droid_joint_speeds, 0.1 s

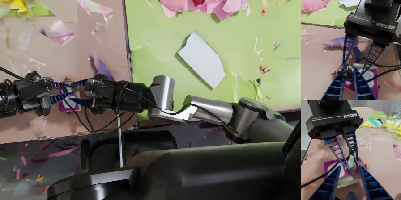R joints -34 -9 69 -88 146 -23 79, 224 286 48, 13 90 -42, 99 -14 0, 40. L joints 19 63 -1 -90 -51 -68 19, 229 307 52, 26 -80 -54, -95 -31 0, 18. Camera 135 204 721, 9 -23 -97, -3 -97 23

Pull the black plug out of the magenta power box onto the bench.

[-0.01, 0.01, 0.01, 0.01, -0.01, 0.00, 0.00, 0.60, 0.08, 0.07, 0.08, -0.12, 0.04, 0.01, -0.08, 1.00]
